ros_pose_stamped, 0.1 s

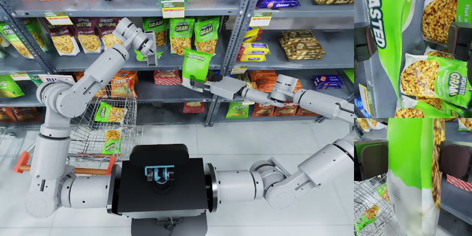R 601 -164 116, 62 74 -26, 65 -67 -35, 25. L 779 52 143, 74 1 -67, 67 1 74, 102. Camera -146 -30 928, 51 -3 -86, -4 -100 1
right_pose: {position: {x: 0.6014, y: -0.1636, z: 0.1157}, orientation: {x: -0.770, y: -0.197, z: -0.493, w: 0.355}}
right_gripper: {position: 0.0248}
left_pose: {position: {x: 0.7790, y: 0.0521, z: 0.1433}, orientation: {x: 0.641, y: 0.651, z: 0.288, w: 0.287}}
left_gripper: {position: 0.1020}

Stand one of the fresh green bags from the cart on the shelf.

right_pose: {position: {x: 0.6015, y: -0.1636, z: 0.1158}, orientation: {x: -0.770, y: -0.197, z: -0.493, w: 0.355}}
right_gripper: {position: 0.0146}
left_pose: {position: {x: 0.7916, y: 0.0593, z: 0.1536}, orientation: {x: 0.641, y: 0.646, z: 0.294, w: 0.292}}
left_gripper: {position: 0.1012}
